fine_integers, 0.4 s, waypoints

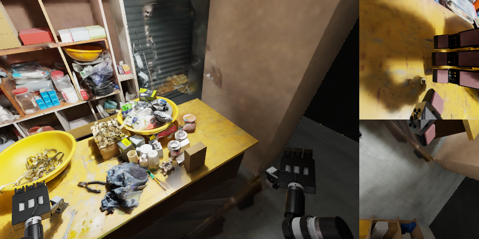R 516 -474 145, 76 18 -62, 19 -98 -6, 117, tips -37 85 167, 69 210 227, 67 239 202, 64 257 170. L 487 577 29, 78 -24 -58, -20 -97 13, 26, tips -20 -99 156, -34 -122 142, -40 -142 118, -39 -162 93. Base. Camera 112 -4 816, 78 -2 -62, -3 -100 0
51633,-47397,14493,-27023,-2125,-12953,11700,-3664,8462,16743,6864,21038,22692,6652,23857,20244,6425,25735,16993,48660,57688,2901,26140,-1836,13188,2553,-2038,-9928,15584,-3365,-12224,14164,-4020,-14245,11818,-3888,-16175,9287,0,0,0

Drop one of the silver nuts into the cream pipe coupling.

51633,-47386,14493,-27025,-2114,-12958,11700,-3735,8467,16672,6791,21024,22683,6573,23841,20236,6360,25719,16986,47934,58155,2507,26231,-2139,12895,2484,-1999,-9934,15596,-3369,-12226,14167,-4003,-14328,11882,-3888,-16191,9299,0,0,21
